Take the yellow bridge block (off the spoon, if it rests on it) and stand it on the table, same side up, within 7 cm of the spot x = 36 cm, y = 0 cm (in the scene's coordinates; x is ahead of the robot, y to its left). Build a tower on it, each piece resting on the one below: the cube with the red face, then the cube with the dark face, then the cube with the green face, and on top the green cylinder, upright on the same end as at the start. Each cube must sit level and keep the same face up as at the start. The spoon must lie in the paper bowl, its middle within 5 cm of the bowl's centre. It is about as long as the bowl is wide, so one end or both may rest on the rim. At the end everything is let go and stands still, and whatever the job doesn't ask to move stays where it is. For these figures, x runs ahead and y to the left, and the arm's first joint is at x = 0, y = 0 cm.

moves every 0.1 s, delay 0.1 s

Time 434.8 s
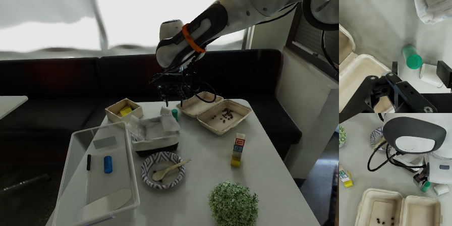C535 R499617426499600502401499511057e577507344

R500506505497504499500
R501503504497504499500
R501501503498503499500
R501500502498503499500
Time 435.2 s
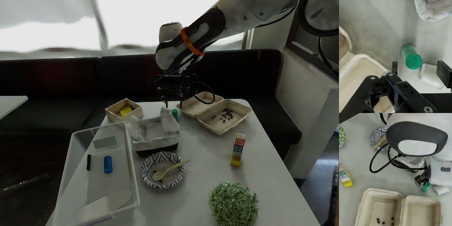C535 R499618427499600502401499511057e577509344

R501500501498503499500
R502500501497503499500
R502500501498503499500
R501500502
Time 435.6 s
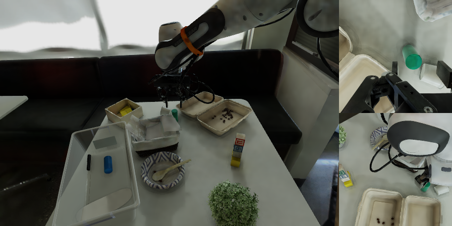C535 R499618427500600500401500513057e576510345

hold
hold
hold
hold
